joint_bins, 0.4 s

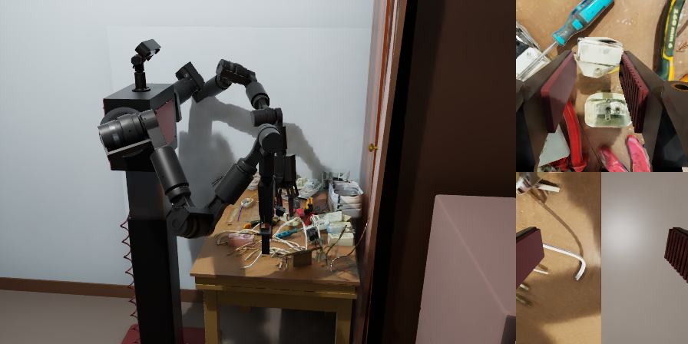R joints -70 61 126 -112 44 142 16, 443 -436 113, 1 0 -100, -1 -100 0, 86. L joints -38 107 -142 44 28 65 43, 485 -113 82, 10 -13 -99, -91 39 -15, 34. Camera 551 -1776 847, -10 93 -34, 99 10 0

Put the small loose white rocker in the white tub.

128 128 128 128 128 128 128 255 117 105 126 137 129 133 102 0
